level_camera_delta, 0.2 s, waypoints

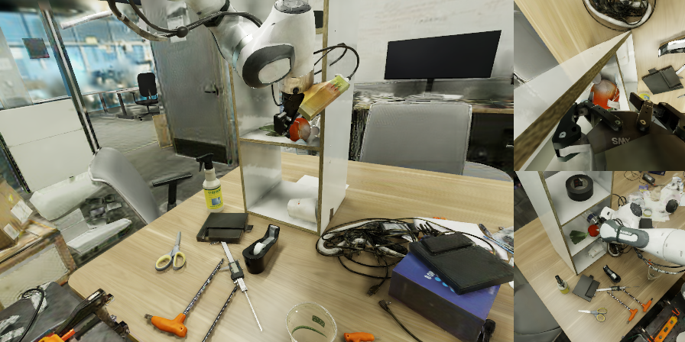R 107 203 739, 12 82 55, -77 43 -47, 79. Camera 563, -3 41 91, 100 7 0

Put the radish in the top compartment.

R509509520503503498500
